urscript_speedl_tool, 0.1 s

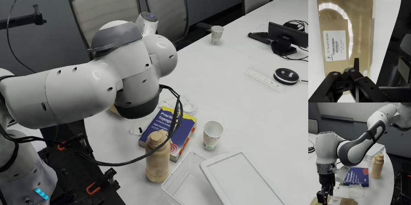R -124 707 926, -31 93 20, -80 -37 48, 63. Camera 888, 0 70 71, 100 0 0

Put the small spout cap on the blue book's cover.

speedl(in_tool([0.002, 0.002, 0.005, 0.00, 0.02, 0.03]), a=5)
rq_move(0)
